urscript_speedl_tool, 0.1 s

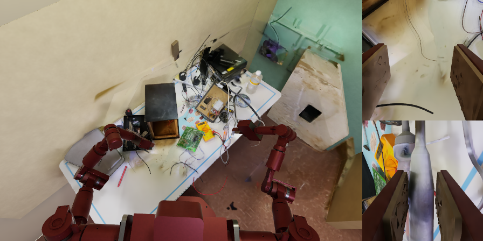R 322 1075 518, -59 73 35, 66 68 -32, 15. L -181 1039 422, 49 86 12, 74 -34 -59, 38. Camera 1198, 0 88 48, 100 0 0

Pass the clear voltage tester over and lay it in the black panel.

speedl(in_tool([-0.206, -0.165, 0.063, 0.38, -0.19, 0.15]), a=5) # right
rq_move(255) # right
speedl(in_tool([0.018, 0.131, 0.032, -0.42, 0.36, -0.78]), a=5) # left
rq_move(130) # left
